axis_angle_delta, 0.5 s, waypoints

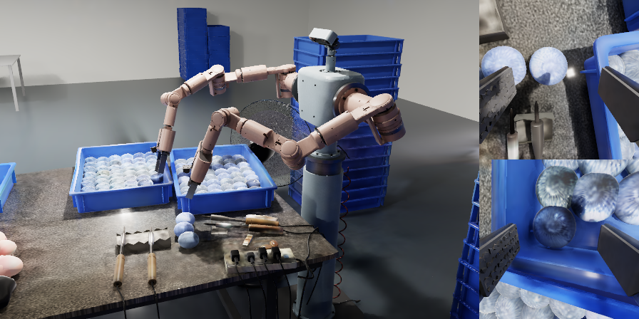R 690 -255 138, 30 24 -92, 2 -97 -25, 70. L 626 66 164, 29 -28 -92, -31 -93 18, 73. Camera 986 1615 864, -32 -88 -34, -94 34 0

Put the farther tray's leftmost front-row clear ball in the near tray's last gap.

right position: 1.0 1.8 -5.1; rotation: 0.92 0.09 -0.38 1.2; gripper: 7.0
left position: -0.1 0.0 -0.3; rotation: 0.76 0.23 0.61 0.2; gripper: 7.3
